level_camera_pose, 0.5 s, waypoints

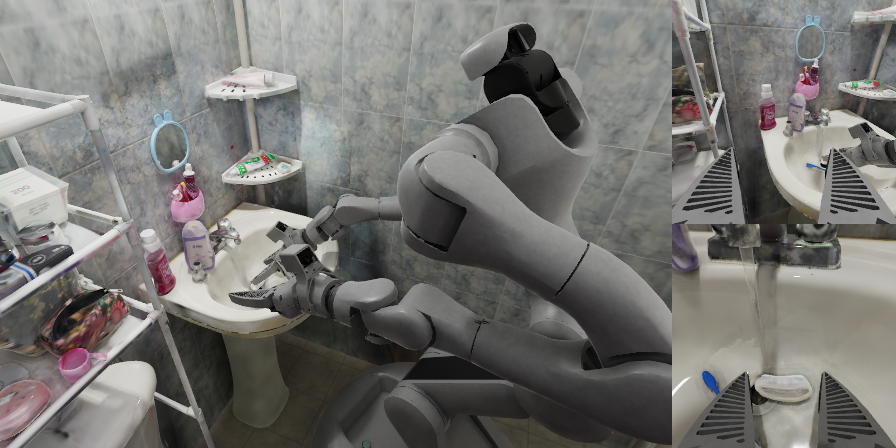R -246 876 1004, -69 71 18, 25 -1 97, 91. L -168 586 642, -70 37 60, 65 -1 76, 119. Base. Camera 775, 0 56 83, 100 0 0
R439719501431571518525499597091 L458646411430537560565499576119 B500500500

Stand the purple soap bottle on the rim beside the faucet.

R443690490417556501502500600088 L458646410430538560565499576119
